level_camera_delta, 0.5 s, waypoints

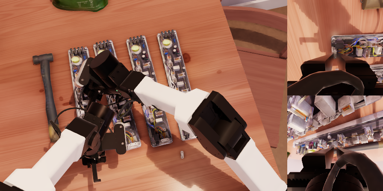R -171 1069 388, -67 71 22, -31 0 -95, 6. L -132 1073 193, 0 100 1, -15 0 99, 6. Camera 1113, 0 95 32, 100 0 0

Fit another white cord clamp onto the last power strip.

R505509499499501497501 L499508499500500500494
